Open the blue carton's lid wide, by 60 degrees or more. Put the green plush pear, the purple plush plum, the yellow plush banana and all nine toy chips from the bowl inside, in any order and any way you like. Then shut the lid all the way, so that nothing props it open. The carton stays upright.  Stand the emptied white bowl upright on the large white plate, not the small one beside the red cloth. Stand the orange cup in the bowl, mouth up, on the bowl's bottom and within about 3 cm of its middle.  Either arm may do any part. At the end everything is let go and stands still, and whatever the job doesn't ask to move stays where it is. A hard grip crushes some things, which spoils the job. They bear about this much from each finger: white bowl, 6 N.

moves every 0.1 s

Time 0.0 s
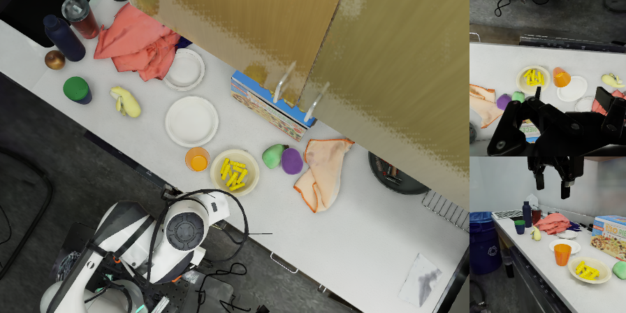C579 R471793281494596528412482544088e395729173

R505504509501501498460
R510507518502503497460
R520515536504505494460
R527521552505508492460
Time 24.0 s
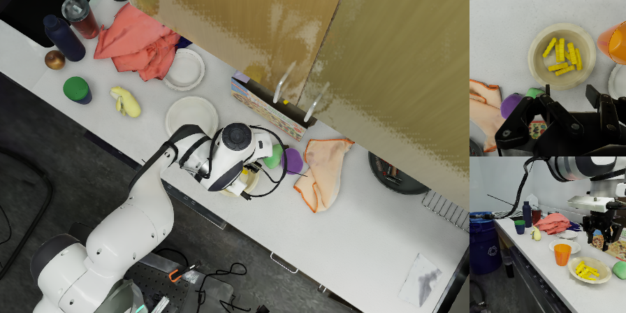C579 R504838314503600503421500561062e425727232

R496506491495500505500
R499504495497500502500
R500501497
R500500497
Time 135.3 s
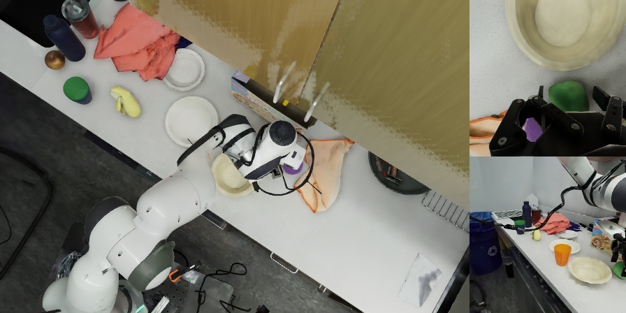C579 R527861319497600501469498595081e443745252

R509507502499500496460
R509507502499500496460
R509507502499499496460
R509507502499499496460
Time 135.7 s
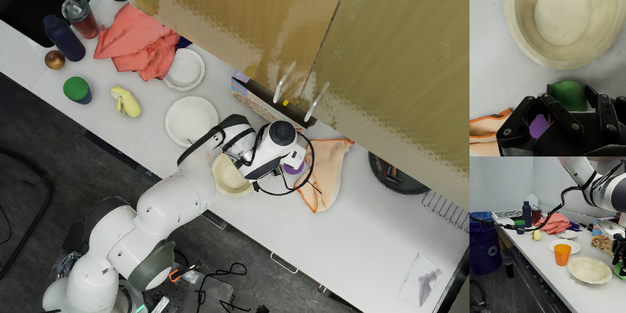C579 R527861320497600501469498595056e443745252

R507507501499499497460
R505506501499500498460
R503505501499500499460
R502504501499500499460
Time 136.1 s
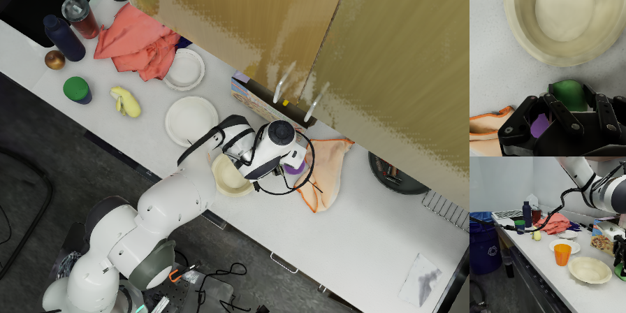C579 R529862320499600500469499595053e443746253

R502503501
R502503500
R502503500
R502503500
R501491500
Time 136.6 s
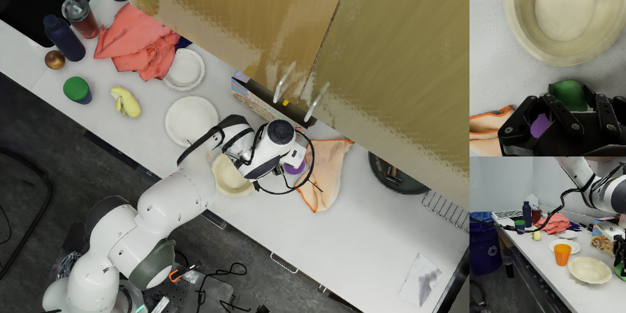C579 R529862320500600500468500595053e443746253

R501478500
R498460496505500497490
R495442492510500494490
R490437487514500492490
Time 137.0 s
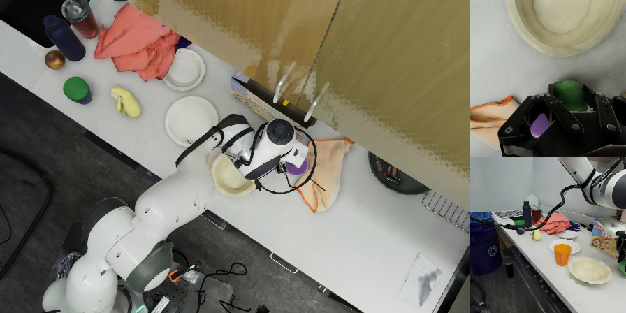C579 R532855321505600505469497595053e441743250

R482438481516499491490
R477452480514498494490
R475465480512498496490
R478477485508497499490
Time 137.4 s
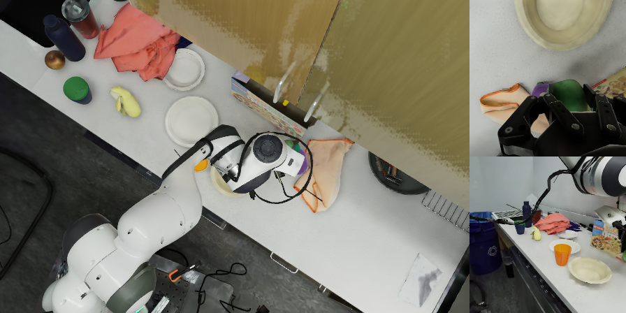C579 R531844318514598515470490595053e435735242

R481485490506497500490
R484488494504497501490
R486489496504498501490
R488488497504498501490
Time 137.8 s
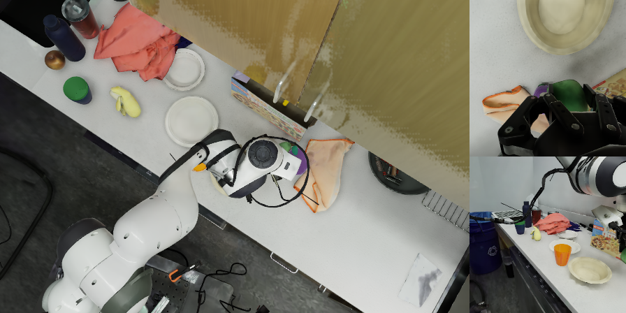C579 R529843317515597517469489594053e433733239

R489487497504498502490
R490487496503498502490
R493490496
R495495497
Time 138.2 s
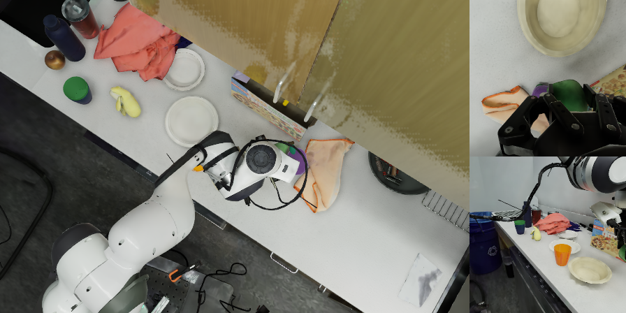C579 R527840316514597520468485593053e432731237

R497499498
R498502500
R500503501
R501502501
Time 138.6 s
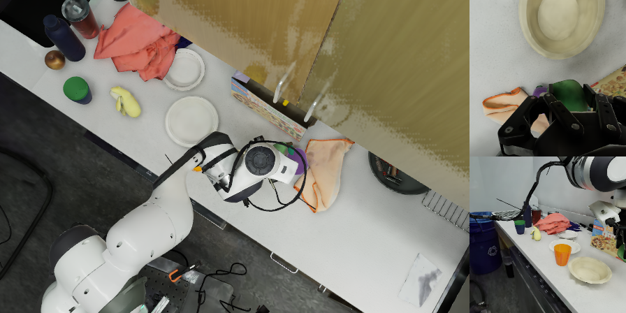C579 R526840316513597520467485593053e431730236

R502501501
R503501501
R503501502
R503501502
R503501503
R503501503
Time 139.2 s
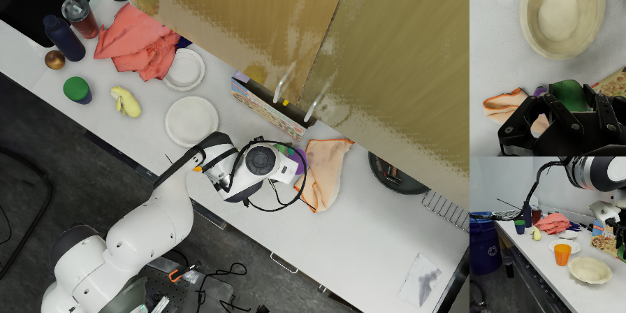C579 R526840316513597520467485593053e431730236

R503501502
R502501502
hold
hold
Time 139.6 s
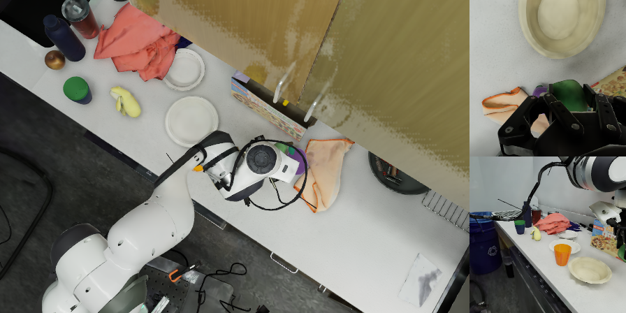C579 R527840316513597520467485593053e431731237

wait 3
R500493506501498495490
R501486512503495491490
R503475522505490484490
R503466527506486478490
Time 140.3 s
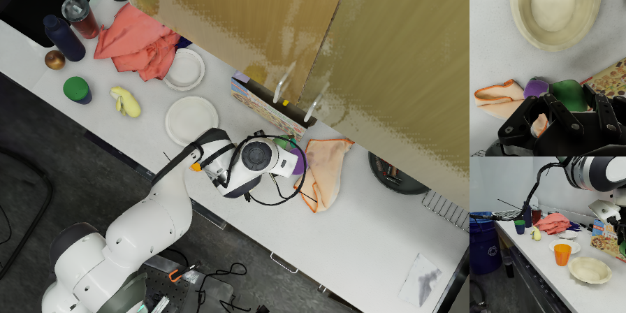C579 R528837322520595524462485591053e431731237

R502460529506484475490
R498458529506483473490
R499458530507483473490
R500459531507483473490
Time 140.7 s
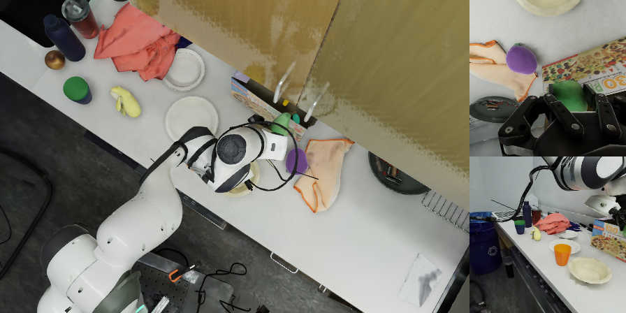C579 R531825334539585534445492583052e428730237

R508464540507484474490
R516467549507485475490
R529480560507489479490
R543492570506492483490
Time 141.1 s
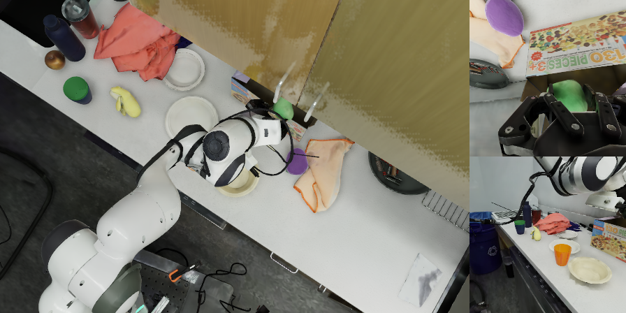C579 R535815347551573545435499576052e429732241

R549511572502495488490
R551525572500496491490
R542543558494498495490
R533557543489499500490
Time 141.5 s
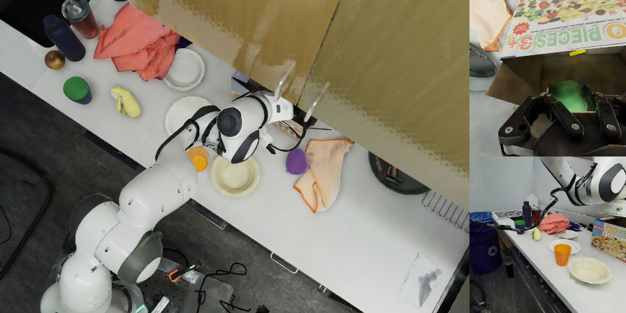C579 R546823364555571545433506574052e437745256

R523560529484500505490
R517558519481501509490
R514549513483502509490
R512543510485501507490
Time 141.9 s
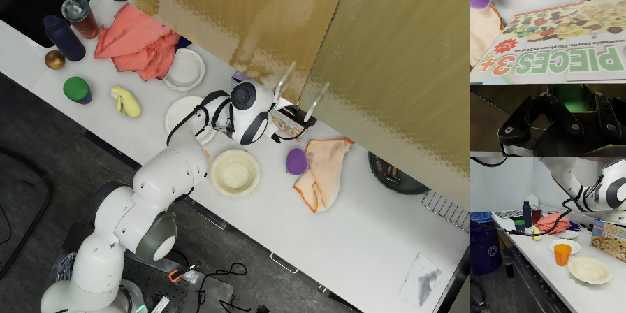C579 R549841368548583528433514573052e442759265

R511533509490501504490
R510526507494500503490
R509516505497500501518
R509507503499500501518
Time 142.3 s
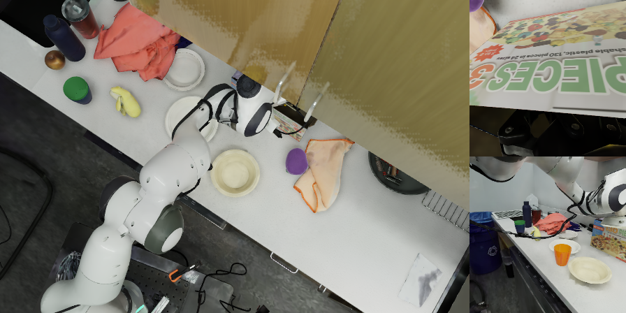C579 R550849370546586521433518572055e445767269

R507502502500500500518
R506499501501500500511
R505500500
R504501499
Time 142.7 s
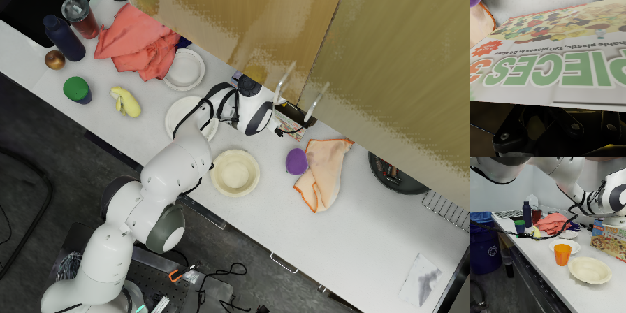C579 R551849370546586521433518572070e445768269

R503502498
R501502500
hold
hold
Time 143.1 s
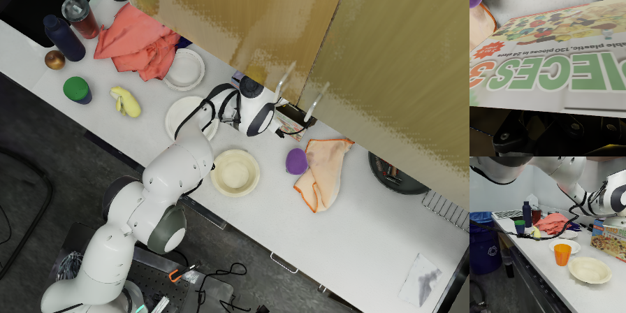C579 R552849370545586521434517573070e446768269

hold
hold
hold
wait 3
R501489499503499499500
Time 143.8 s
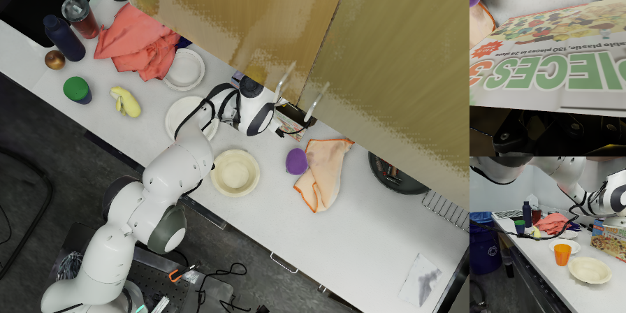C579 R552849370545586522433517573070e446768269

R501478499505499498500
R499461497512498494500
R494447493518497491500
R483438481520497490500
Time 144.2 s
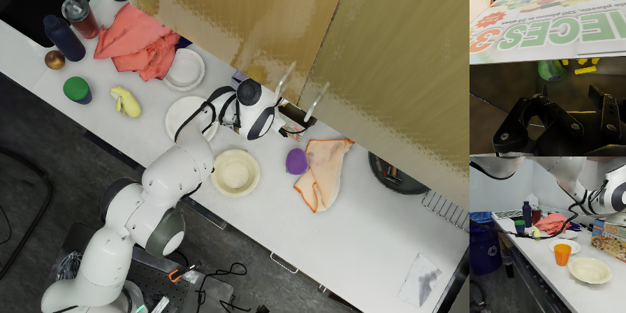C579 R555838374553578535433513573070e445763266

R473435468520498492500
R457445447513499497500
R443455430507500502500
R430474417500499506500
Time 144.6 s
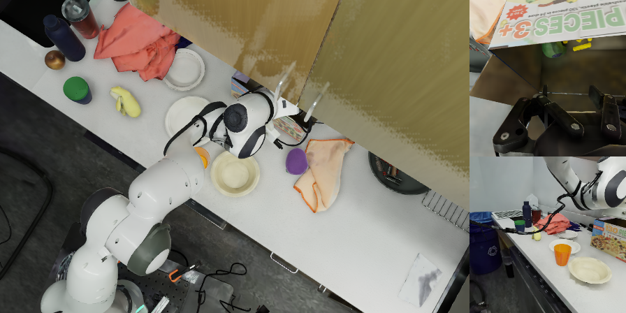C579 R550821365557568547432506573070e438747257

R421488410495498508500
R408501421490492508500
R398509436487487508500
R392514461484481507519
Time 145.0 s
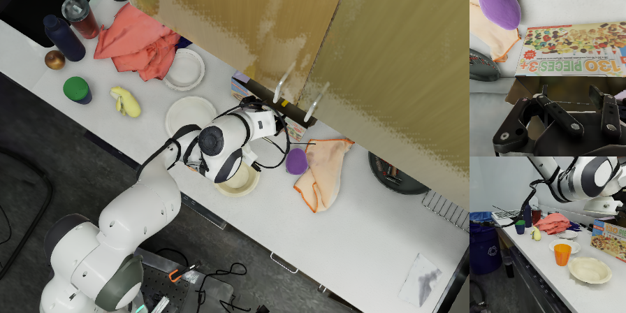C579 R528820349549574545426509567072e427732242

R392516479482477506519
R396516493482475505515
R401516499482474505506
R406515502482473504500
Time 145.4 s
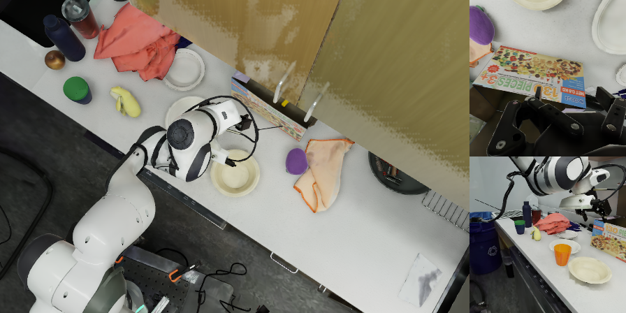C579 R497825351534584542411515542088e420727234

R409515503482473504500
R410514504482473505500
R411514505482474505500
R413512508483474505500
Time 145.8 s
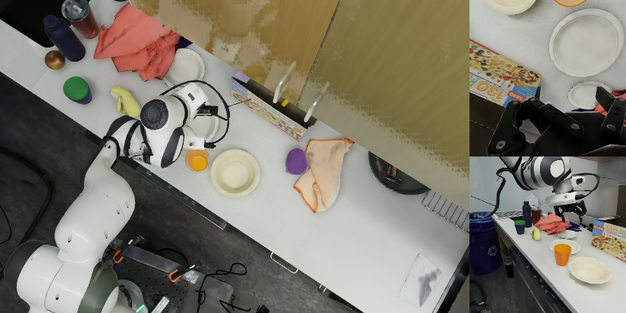C579 R470830355520592533402518511088e416726234

R414511510483474504500
R416512512483474504500
R417514515483474504500
R419517517483474504500
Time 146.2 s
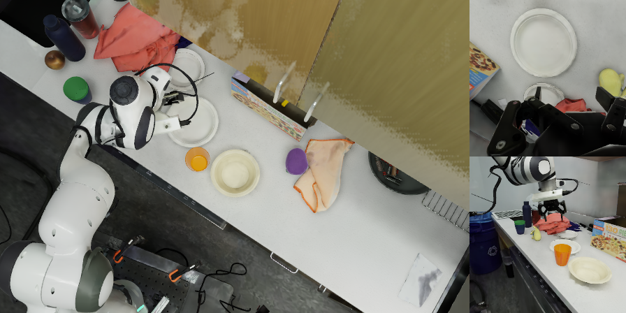C579 R443833360510597522403514480088e412727238

R421518519483474504500
R428517518484477504500
R435515518486479504500
R449512515488483504500
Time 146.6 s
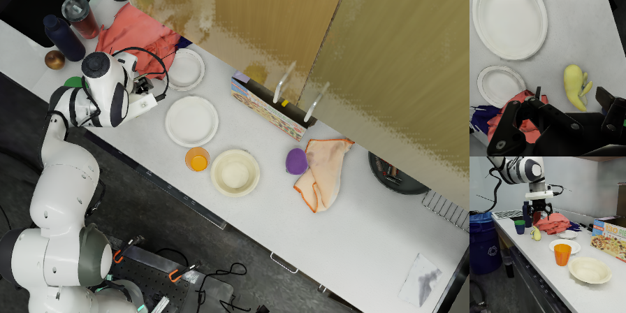C579 R420837365503600509412507454088e410731246

R461510512490487503500
R471507509492491503500
R477506506493493502500
R485504503495496502500
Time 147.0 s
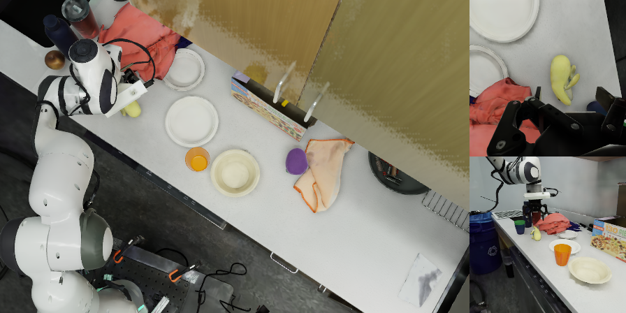C579 R411839368501600502417502444088e409735253

R491502501496498502500
R495501499497500501500
R497500497
R497500497
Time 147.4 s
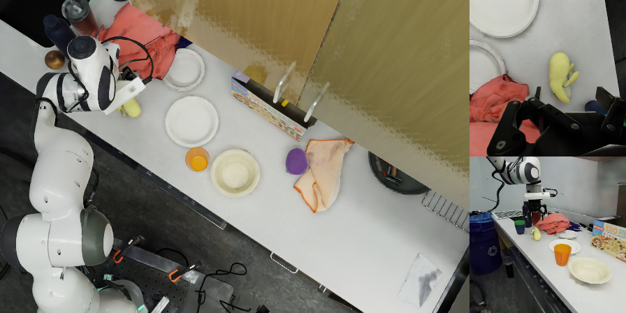C579 R410840369501600501419501442088e409736254

R497500496
R498501497
R499501498
hold
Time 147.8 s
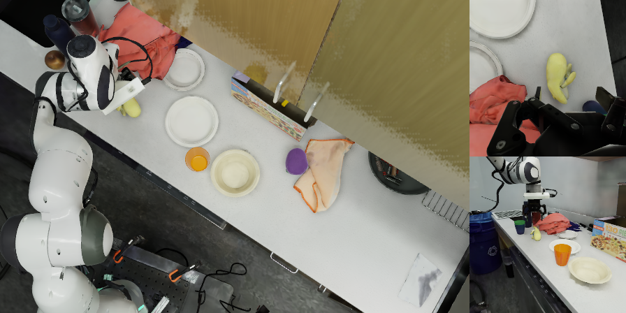C579 R409840368500600500418500442088e408736254

hold
hold
hold
hold
